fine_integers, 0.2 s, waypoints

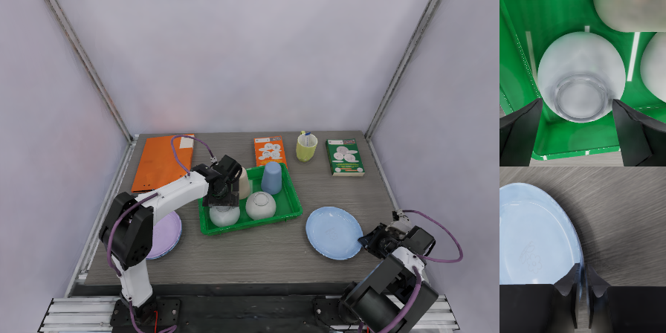R 215 -404 32, 74 9 -67, -31 -84 -45, 5. L 335 88 79, 40 1 -92, 0 -100 -1, 71. Camera -126 -23 882, 62 1 -78, 0 -100 -2
21528,-40445,3195,-25237,6920,-10875,504,33477,8829,7940,-30671,-30,-6413,7142

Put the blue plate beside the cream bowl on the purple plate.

21346,-40592,4102,-25166,6905,-10980,0,33707,8604,9517,-30718,-47,-6546,7224
